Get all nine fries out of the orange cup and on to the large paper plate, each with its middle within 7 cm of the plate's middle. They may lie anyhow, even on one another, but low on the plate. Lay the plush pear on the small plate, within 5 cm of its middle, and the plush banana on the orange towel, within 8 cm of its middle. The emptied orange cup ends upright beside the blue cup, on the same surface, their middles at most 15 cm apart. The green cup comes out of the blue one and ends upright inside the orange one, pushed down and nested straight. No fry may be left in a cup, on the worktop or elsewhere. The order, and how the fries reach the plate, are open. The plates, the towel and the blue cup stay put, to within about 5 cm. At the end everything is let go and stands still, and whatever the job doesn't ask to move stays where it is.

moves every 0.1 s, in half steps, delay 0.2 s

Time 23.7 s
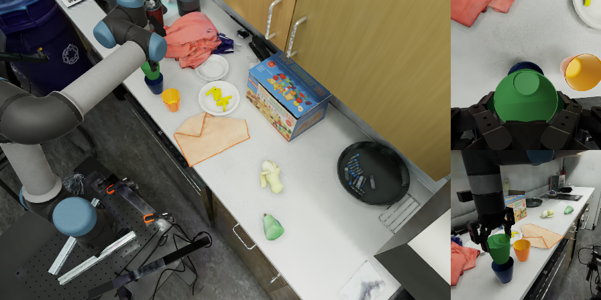C563 R425741463500600500557500418075

hold
hold
hold
R528502473500506500490
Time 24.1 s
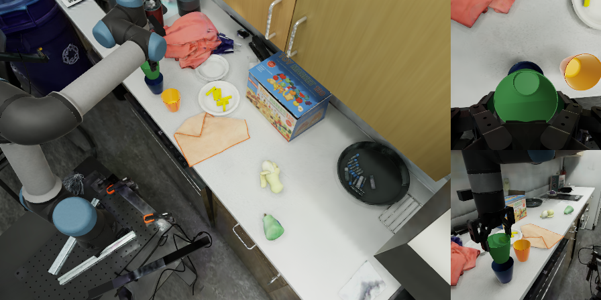C563 R425741463500600500557500418075

R587506413500520500490
R634512356500534500490
R620512360501532502490
R562506424500518500490
R517502479
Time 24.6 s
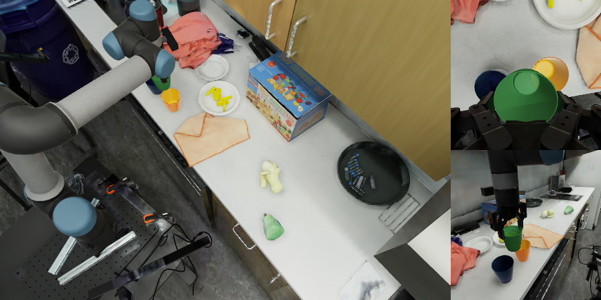C563 R440742447500600500546500411075

hold
hold
hold
hold
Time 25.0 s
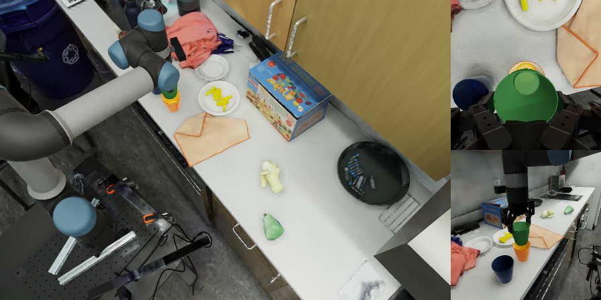C563 R444743441500600500541500409075

R502512499
R502524499
R502534499
R502536499
R502536499
R502536499
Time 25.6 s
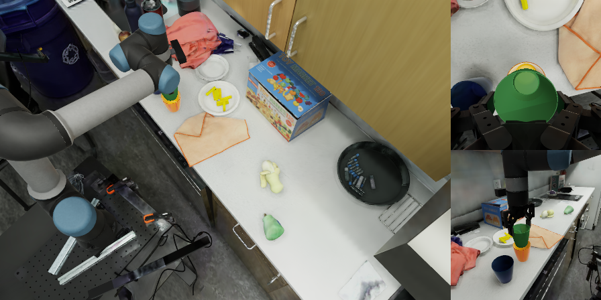C563 R444746441501600500541500409075

R502536499
R500538500
R499538498
R499538498
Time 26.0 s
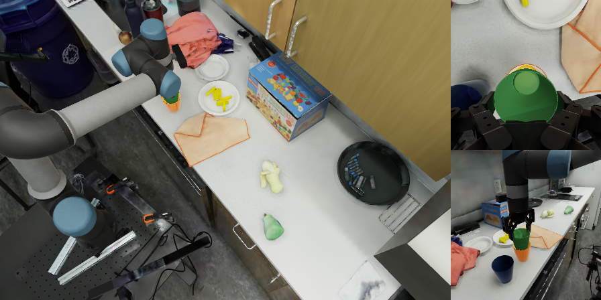C563 R444752441501600500541500409075

R499538498
R502538499
R502532499
R500526500
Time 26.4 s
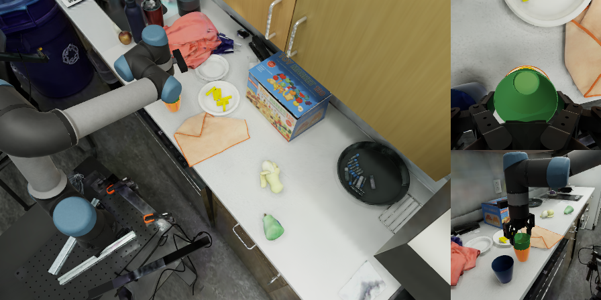C563 R444757441501600500541500409075

R499516498499500502514
R499512498499500502510
R500508500501500502510
R500506500500500500505
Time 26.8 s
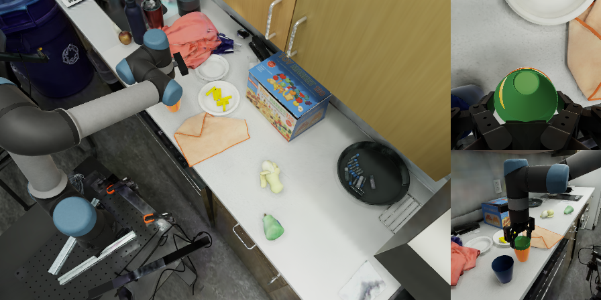C563 R444761441500600500541500409078

R500456500
R499408498
R501416502
R500462500
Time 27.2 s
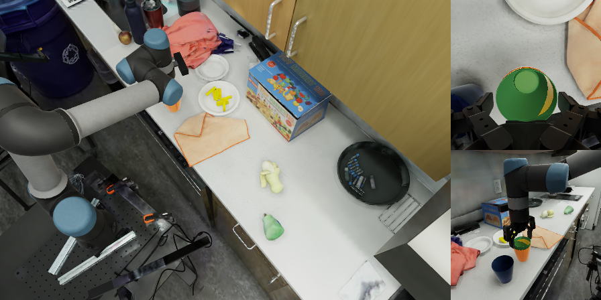C563 R444757441500600500541500409085

hold
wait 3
R512500499500506500500
R547500489500520500500
R600504471500540500500
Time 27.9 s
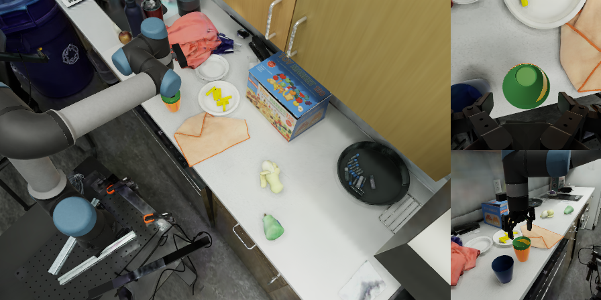C563 R445750441500600500541500409085

R652508448500562500500
R692512422500578500500
R721516393500592500500
R736518364500602500500
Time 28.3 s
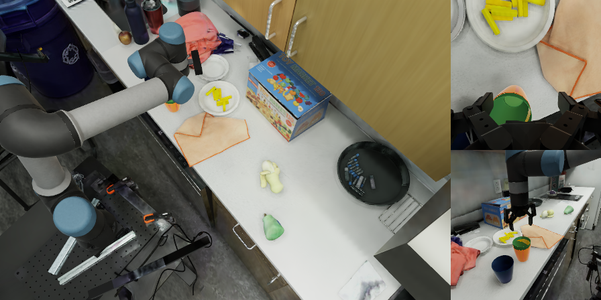C563 R463750434500600500515500401085

R740522334500610500500
R730522307500610500500
R710524290500606500500
R684524283501600502500
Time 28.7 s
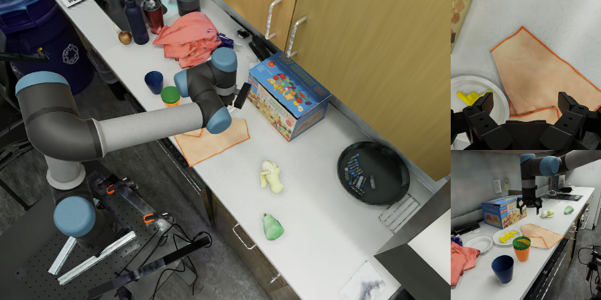C563 R504753409500600500454500411085

R652526290501590502500
R617522313500576500500
R582520352500558500500
R550512405500538500500
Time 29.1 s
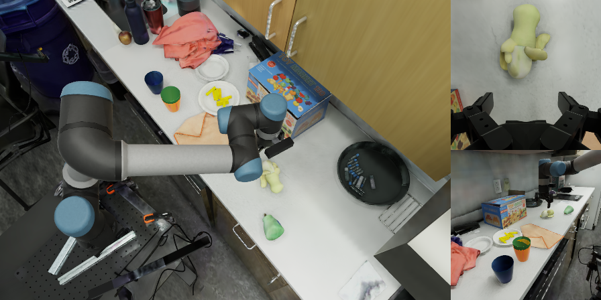C563 R536757372500600500411500454085

R523508456501516502500
R505504490
R502504499
R502504499
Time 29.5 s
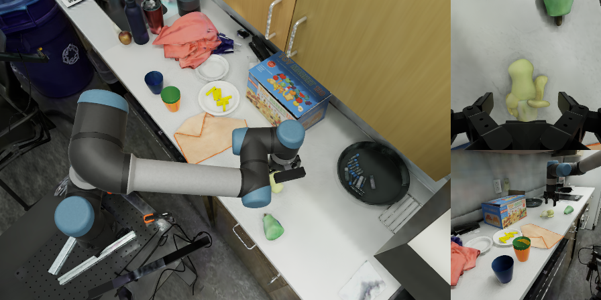C563 R544758356500600500403500474085

R502504499
R500506500
hold
hold
hold
